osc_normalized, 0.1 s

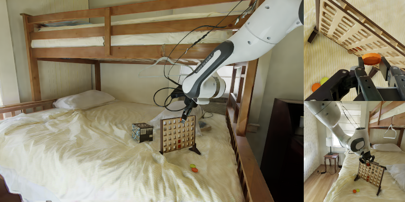R 640 -116 321, 36 -14 -92, 31 -91 26, 30. Camera 164 592 594, 71 -67 -20, -68 -73 4

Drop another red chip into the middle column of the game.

[0.029, -0.024, 0.057, 0.040, -0.050, -0.088, 1.00]
